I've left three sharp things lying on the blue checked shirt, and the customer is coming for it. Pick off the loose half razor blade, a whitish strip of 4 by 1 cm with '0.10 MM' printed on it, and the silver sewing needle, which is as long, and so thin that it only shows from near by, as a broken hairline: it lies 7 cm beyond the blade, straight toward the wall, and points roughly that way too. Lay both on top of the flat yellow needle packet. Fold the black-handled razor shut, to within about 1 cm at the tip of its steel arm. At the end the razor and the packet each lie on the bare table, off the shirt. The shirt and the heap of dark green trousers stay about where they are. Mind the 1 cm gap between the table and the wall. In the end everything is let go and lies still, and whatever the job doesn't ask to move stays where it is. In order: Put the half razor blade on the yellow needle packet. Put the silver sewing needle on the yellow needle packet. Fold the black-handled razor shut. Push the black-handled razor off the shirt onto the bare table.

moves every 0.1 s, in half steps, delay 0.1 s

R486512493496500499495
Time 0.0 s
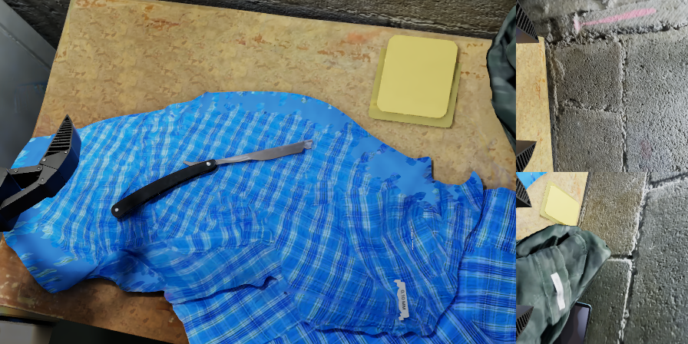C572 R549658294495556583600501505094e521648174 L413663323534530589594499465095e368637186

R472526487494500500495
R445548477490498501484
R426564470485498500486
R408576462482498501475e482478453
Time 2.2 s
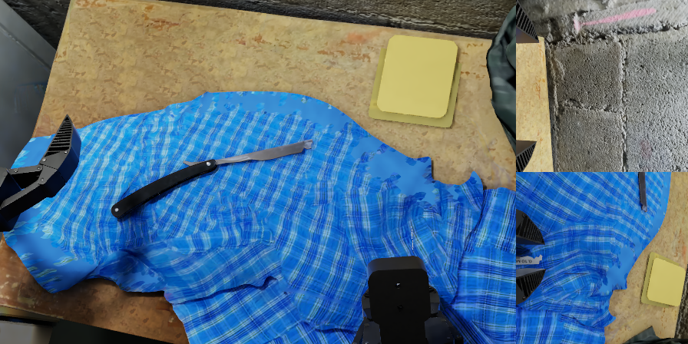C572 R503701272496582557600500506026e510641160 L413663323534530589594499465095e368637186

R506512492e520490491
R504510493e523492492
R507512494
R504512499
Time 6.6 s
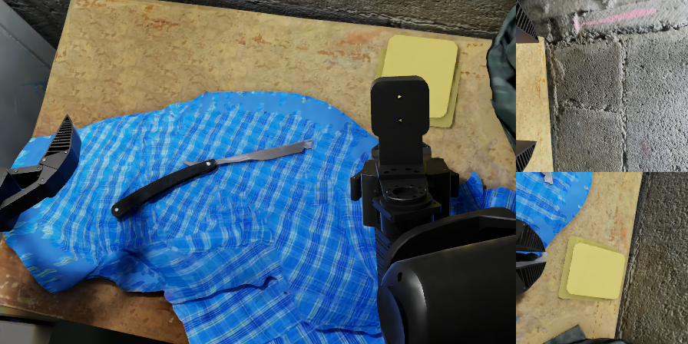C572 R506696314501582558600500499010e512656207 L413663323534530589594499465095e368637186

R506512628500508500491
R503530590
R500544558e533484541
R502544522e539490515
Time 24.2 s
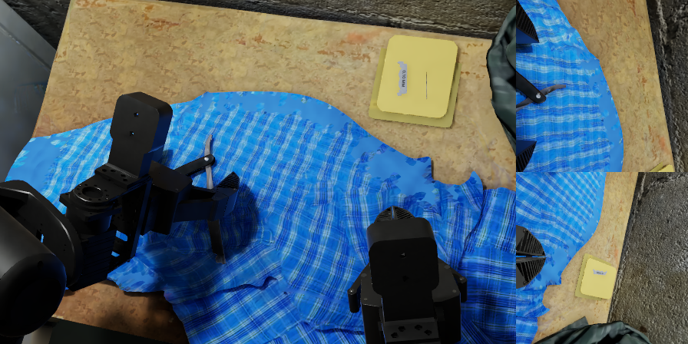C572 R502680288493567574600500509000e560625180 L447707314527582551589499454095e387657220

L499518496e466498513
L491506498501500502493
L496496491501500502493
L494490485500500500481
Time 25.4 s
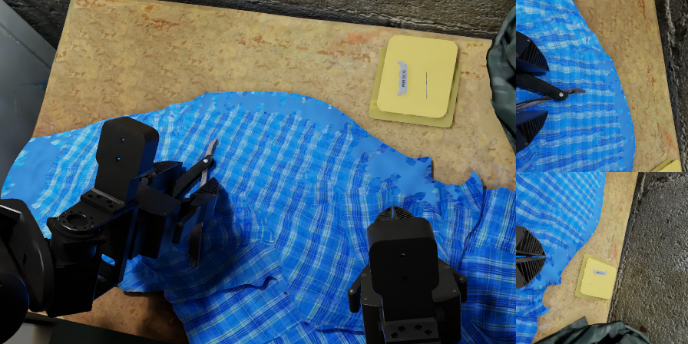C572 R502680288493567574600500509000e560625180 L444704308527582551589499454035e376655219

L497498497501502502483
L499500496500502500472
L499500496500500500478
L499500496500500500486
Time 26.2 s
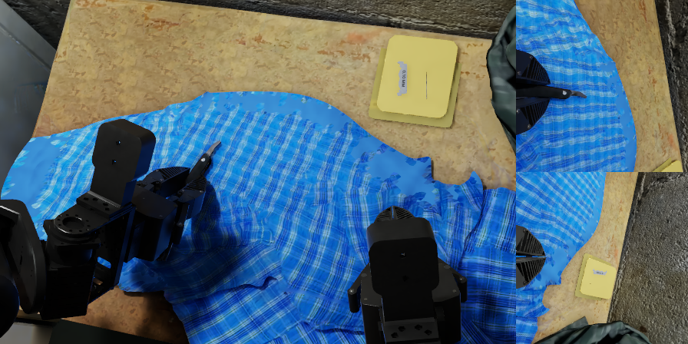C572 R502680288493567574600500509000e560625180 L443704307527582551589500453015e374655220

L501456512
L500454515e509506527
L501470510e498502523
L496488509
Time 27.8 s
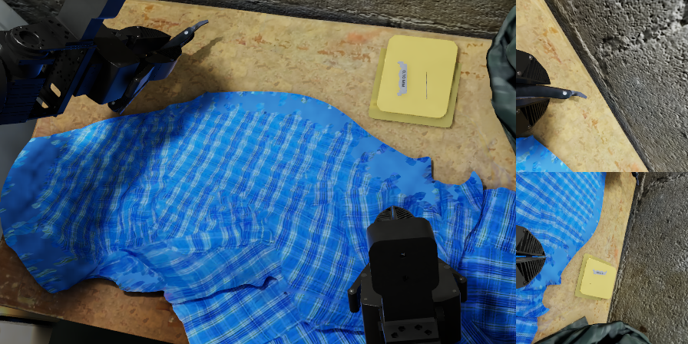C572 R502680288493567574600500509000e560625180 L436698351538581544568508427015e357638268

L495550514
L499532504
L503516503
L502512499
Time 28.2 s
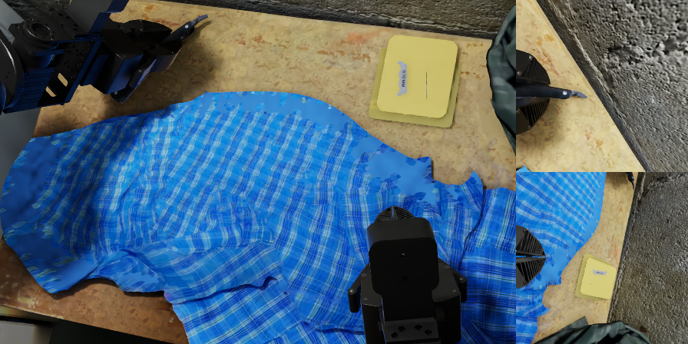C572 R502680288493567574600500509000e560625180 L435707355538582544567508426015e358637270

L502506499
hold
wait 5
L500502500500500500514
L500502500500500500514
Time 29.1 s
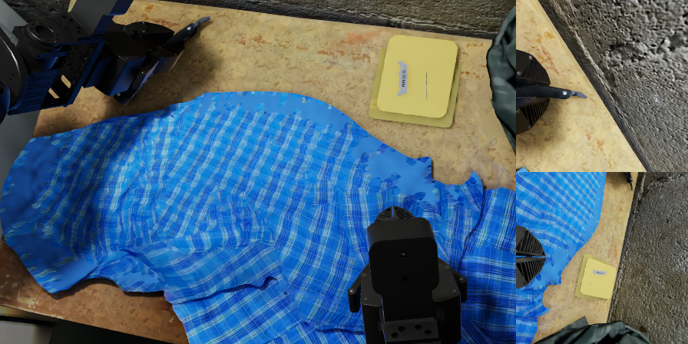C572 R502680288493567574600500509000e560625180 L435707355538582544567508426016e358637270

L495480495500500500511
L492458492500500500505
L484436471503480495500
L480428447506460490500
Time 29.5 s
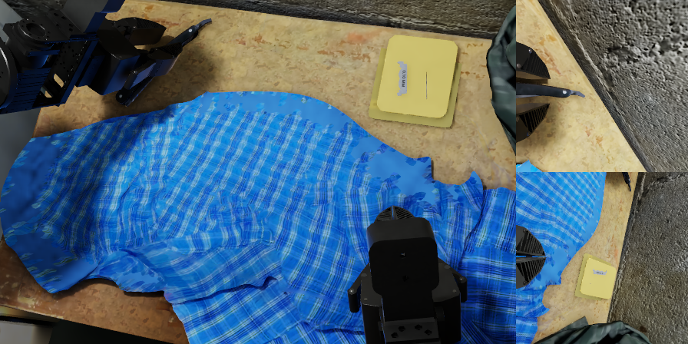C572 R502680288493567574600500509000e560625180 L433700353535581547572509431027e357639265

L477440411507460486500
L470448398508464483500
L460460384509468485500
L461464380511472487500
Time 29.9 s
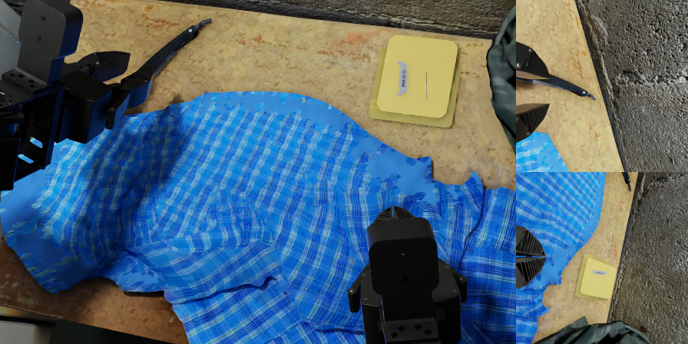C572 R502680288493567574600500509000e560625180 L427688334528574561588505454027e355646241

L466472393510476489500
L470476407508480490500
L479484435506486492500
L487492456503492495500
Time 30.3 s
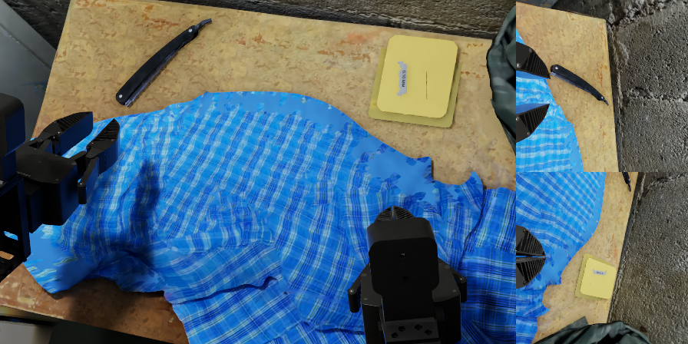C572 R502680288493567574600500509000e560625180 L421683318524568569594501466027e350643218

L494496479
L500498492
hold
hold
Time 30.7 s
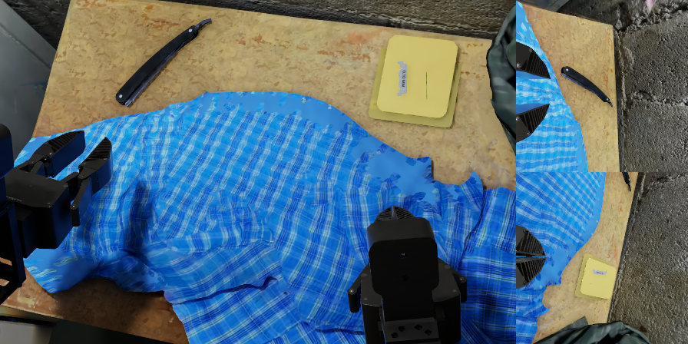C572 R502680288493567574600500509000e560625180 L420683314523567570595500469027e349640212

R500500500500500500540 L501498502500500500540
R500500500500500500540 L501498502500500500540
R500500500500500500540 L500498500500500500540
R500500500500500500540 L500500500500500500540
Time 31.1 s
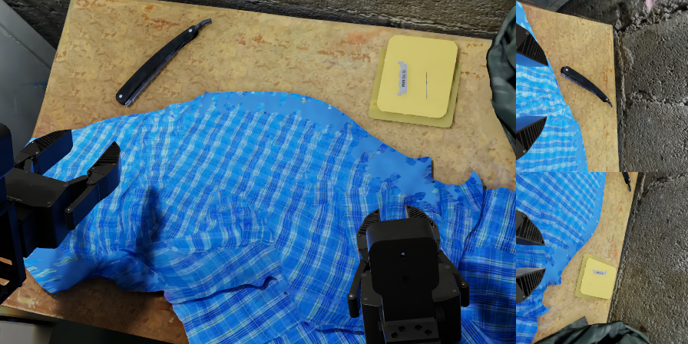C572 R502680288493567574600500509031e560625180 L420683314523567571595500469060e349641212

R500500500500500500540 L500500500500500500529
R500500500500500500540 L500500500500500500519
R500500500500500500533 L500500500500500500508
R500500500500500500520
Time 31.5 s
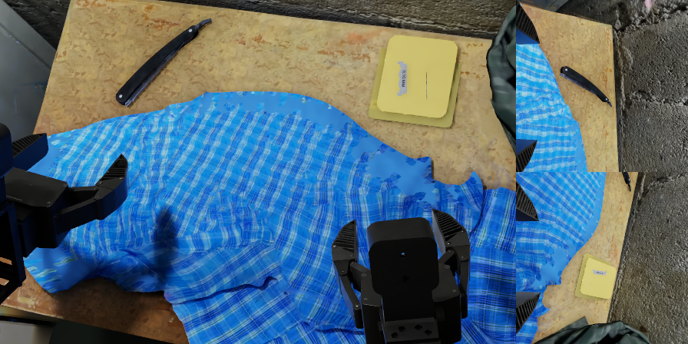C572 R502680288493567574600500509079e560625180 L420683314523567571595500469094e349641212

R500500500500500500510
hold
hold
hold
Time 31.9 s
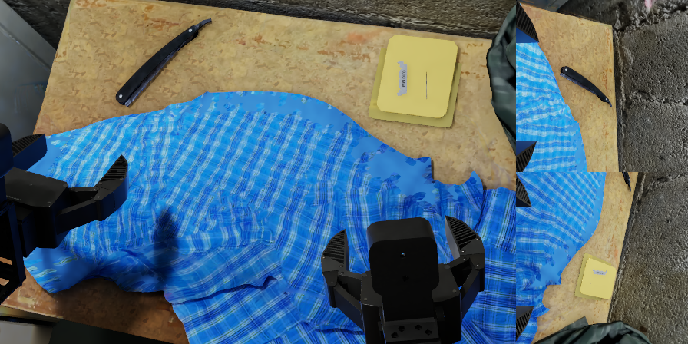C572 R502680288493567574600500509095e560625180 L420683314523567571595500469095e349641212

hold
hold
hold
hold
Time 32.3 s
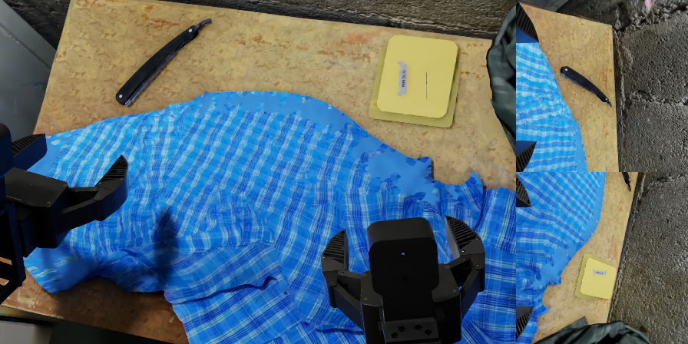C572 R502680288493567574600500509095e560625180 L420683314523567571595500469095e349641212

hold
hold
hold
hold
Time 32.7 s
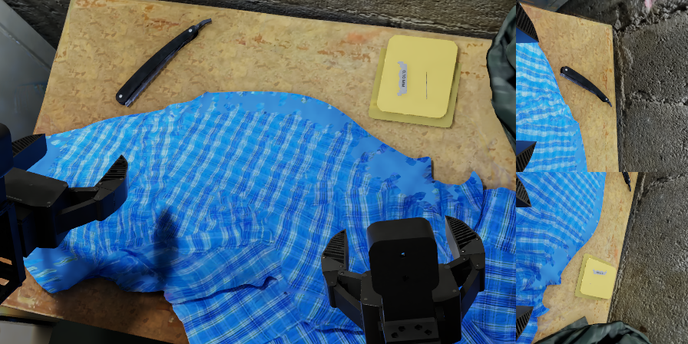C572 R502680288493567574600500509095e560625180 L420683314523567571595500469095e349641212

hold
hold
hold
hold
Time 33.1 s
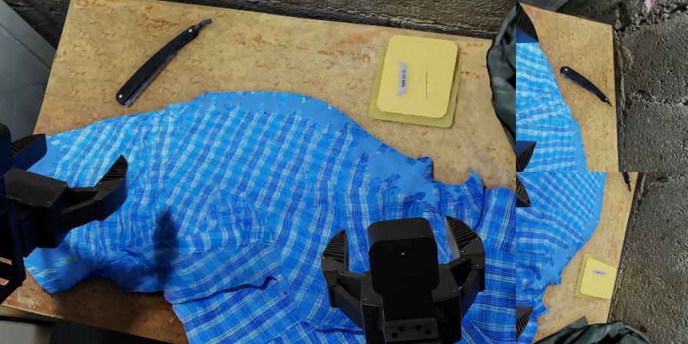C572 R502680288493567574600500509095e560625180 L420683314523567571595500469095e349641212

done
